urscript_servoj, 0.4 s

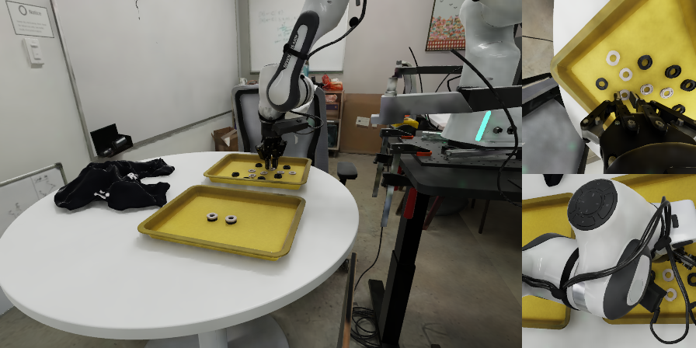R joints 7 52 -10 -111 21 162 19, 578 -48 15, 0 -1 -100, 61 79 -1, 23. Camera 403 872 342, 21 -91 -36, -97 -22 -1
servoj([0.1268, 0.9096, -0.1673, -1.9335, 0.3730, 2.8246, 0.3365])
rq_move(185)

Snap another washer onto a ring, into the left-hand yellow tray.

servoj([0.2216, 0.8257, -0.2099, -1.9358, 0.3607, 2.7295, 0.4129])
rq_move(255)
